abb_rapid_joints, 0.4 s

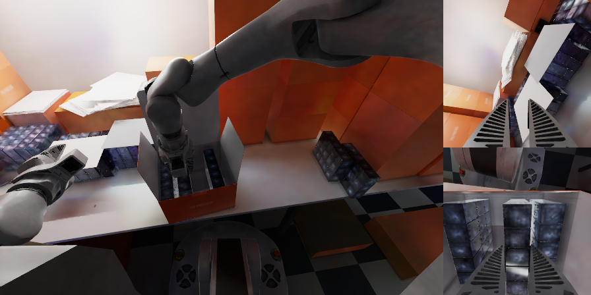R joints 33 8 -120 -83 -3 13 56, 293 170 158, 20 6 -98, -26 96 0, 48. L joints 133 40 -29 -154 16 54 4, 270 503 284, 85 41 -34, -14 -44 -88, 36. Base. Head 0 44. Camera -116 25 682, 71 0 -70, 0 -100 -1
T_ROB_R: MoveAbsJ [32.9,8.4,-120.4,-82.6,-3.1,13.2,55.5], vmax, fine, tool0;
T_ROB_R: g_MoveTo 47.8;
T_ROB_L: MoveAbsJ [133.5,40.4,-28.8,-153.6,16.0,53.6,4.0], vmax, fine, tool0;
T_ROB_L: g_MoveTo 35.7;
Set_base [0.0,0.0,0.0];
Set_head [0.0,44.3];

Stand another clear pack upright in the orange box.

T_ROB_R: MoveAbsJ [30.5,7.7,-119.4,-82.3,-5.5,13.1,56.6], vmax, fine, tool0;
T_ROB_R: g_MoveTo 36.8;
T_ROB_L: g_MoveTo 36.4;
Set_base [0.0,-0.1,0.0];
